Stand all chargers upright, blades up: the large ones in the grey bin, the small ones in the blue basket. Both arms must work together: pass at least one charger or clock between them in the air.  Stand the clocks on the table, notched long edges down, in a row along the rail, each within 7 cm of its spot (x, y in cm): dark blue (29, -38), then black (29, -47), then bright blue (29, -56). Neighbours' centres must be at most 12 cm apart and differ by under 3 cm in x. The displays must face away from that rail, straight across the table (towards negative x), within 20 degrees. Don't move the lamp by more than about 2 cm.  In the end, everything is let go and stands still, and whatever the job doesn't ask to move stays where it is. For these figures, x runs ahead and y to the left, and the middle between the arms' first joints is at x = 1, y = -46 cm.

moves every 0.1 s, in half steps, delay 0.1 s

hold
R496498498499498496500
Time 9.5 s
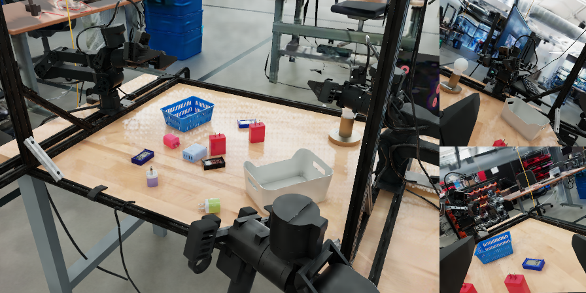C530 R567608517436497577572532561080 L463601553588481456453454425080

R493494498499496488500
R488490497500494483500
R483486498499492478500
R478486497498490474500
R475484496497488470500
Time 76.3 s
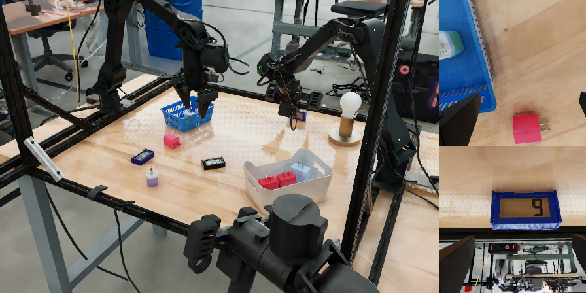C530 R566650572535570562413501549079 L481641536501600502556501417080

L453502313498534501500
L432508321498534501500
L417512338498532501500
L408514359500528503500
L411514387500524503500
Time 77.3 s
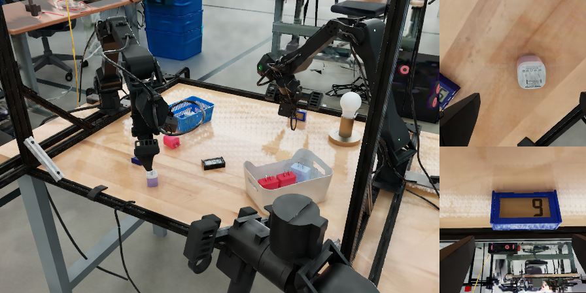C530 R566650572535570562413501549079 L454645479500600501519501402080

hold
hold
L505510496500498500476
L511520494500496500476
L511526494500496500485
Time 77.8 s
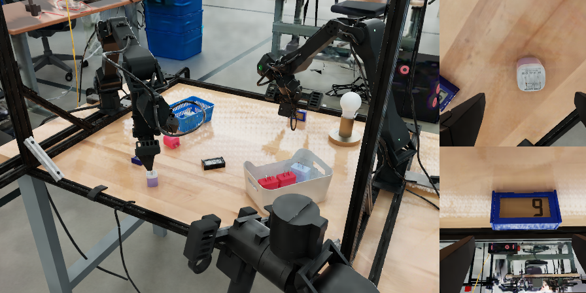C530 R566650572535570562413501549079 L455646479500600501520501402064

L508528497
L503528498
L502530499
L500528497
L502528499
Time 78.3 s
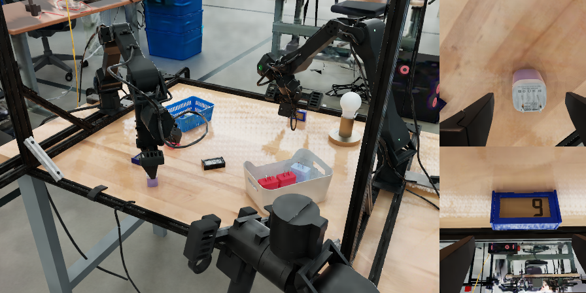C530 R566650572535570562413501549079 L456653478500600501521501402056

L500518500
L501510502
L500506500
L500506500500500500460
L500504500500500500460
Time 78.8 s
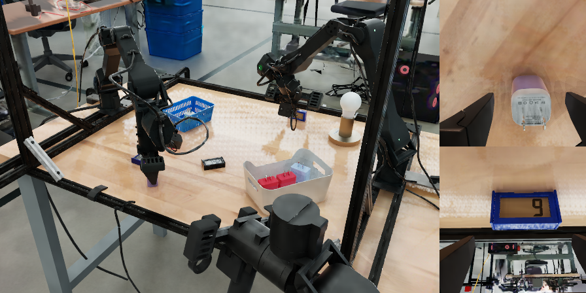C530 R566650572535570562413501549079 L456657478500600501521501402050

L500500500500500500472
L498500501500500500487
L498500501500500500487
L500500500500500500487
L501456502
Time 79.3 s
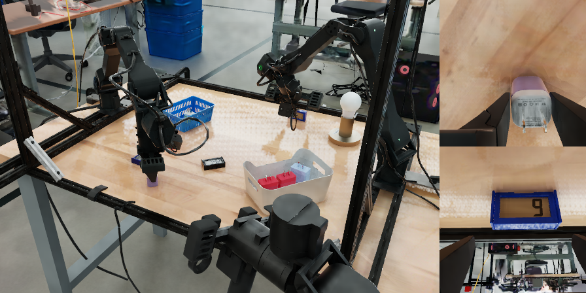C530 R566650572535570562413501549079 L456657478500600501521501402030

L498410501
L498430501
L500476500
hold
hold
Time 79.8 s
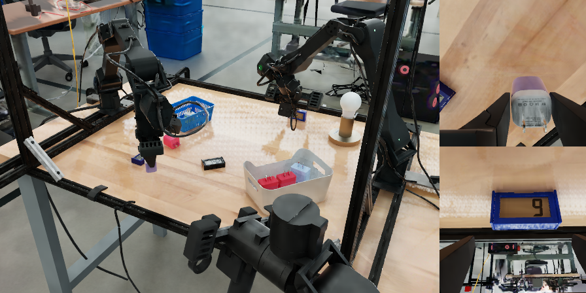C530 R566650572535570562413501549079 L456646478500600501521501402030

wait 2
L508498507
L531494529500494500490
L561488559500488500490
L585482591500482500490
L600478620500478500490
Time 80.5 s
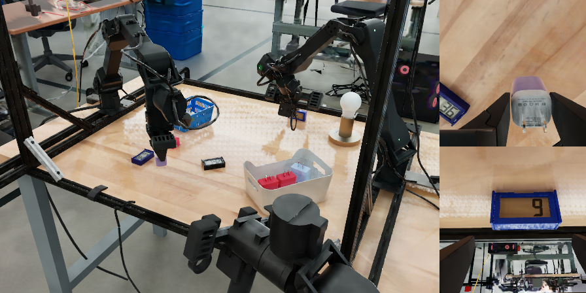C530 R566650572535570562413501549079 L464645486500600501527501404030

L601476646500476500490
L591478669500472500490
L573480685500470500490
L553484692500468500490
L529488690500470500490
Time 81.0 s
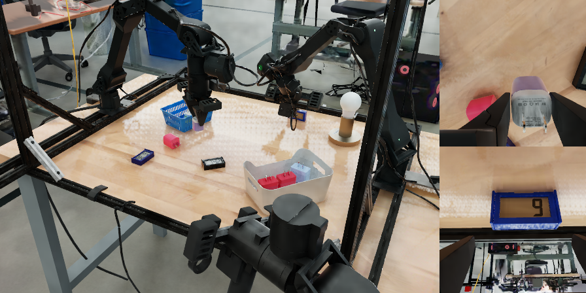C530 R566650572535570562413501549079 L486639526499600501550501413030

L508492678500470500490
L489496660502472499490
L477498637502476499490
L473500608500480500490
L475502576500486500490
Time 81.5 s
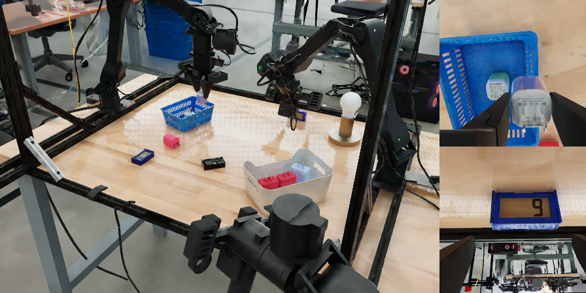C530 R566650572535570562413501549079 L486637566499600501569501428030

L482502543500492500490
L492500516
L498498504
hold
hold
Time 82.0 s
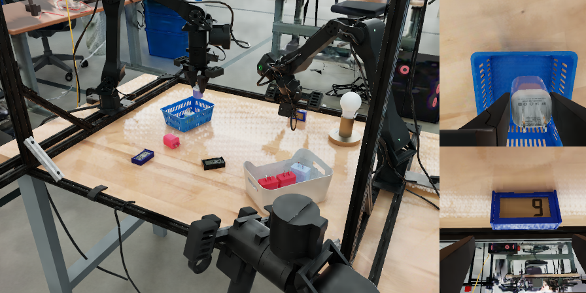C530 R566650572535570562413501549079 L483637574499600501573501432030

hold
L497512500
L494522499498502501490
L494526499
L497526500
L500526500
L500526500
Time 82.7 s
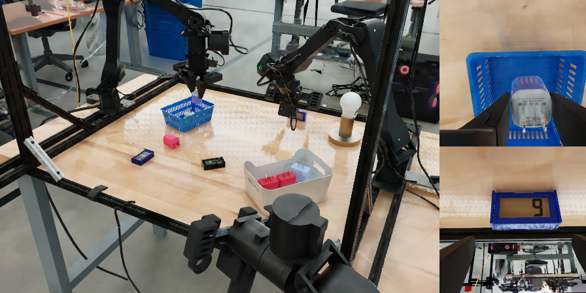C530 R566650572535570562413501549079 L482642574499600500572501431030

L500526500
L500528500
L502526499
L502526499
L502526499
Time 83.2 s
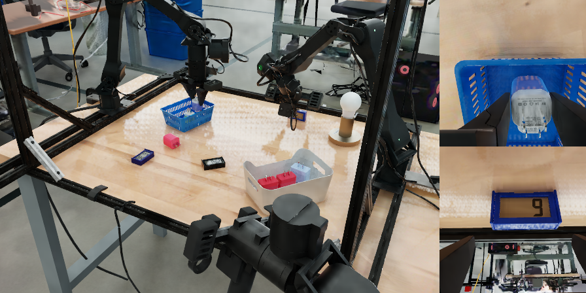C530 R566650572535570562413501549079 L482649574499600500572501431030

L500528500
L502526499
L502526499
L502518499
L500512500
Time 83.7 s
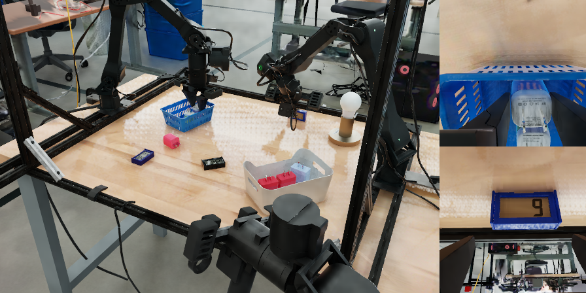C530 R566650572535570562413501549079 L482655574499600500572501431030

L500506500
hold
L500500500500500500514
L500500500500500500514
L500500500500500500511
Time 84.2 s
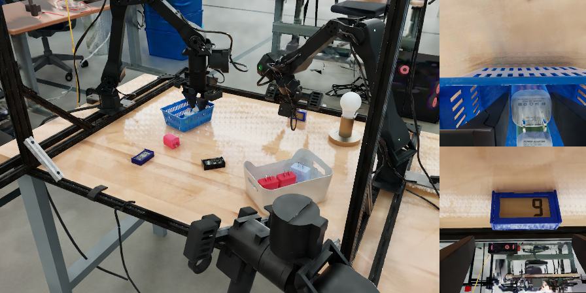C530 R566650572535570562413501549079 L482657574499600500572501431036

hold
hold
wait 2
L500474500
L498448501
L498434501500500500538
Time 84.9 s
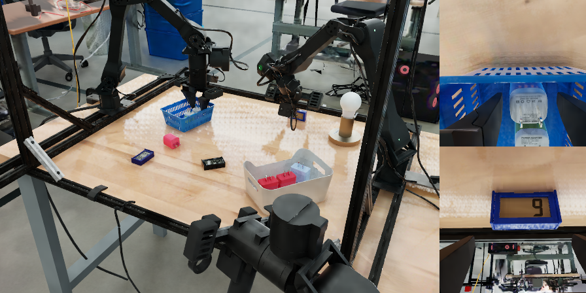C530 R566650572535570562413501549079 L482654574499600500572501431042

L497434500500500500538
L500460500500500500526
L500486500500500500507
hold
hold
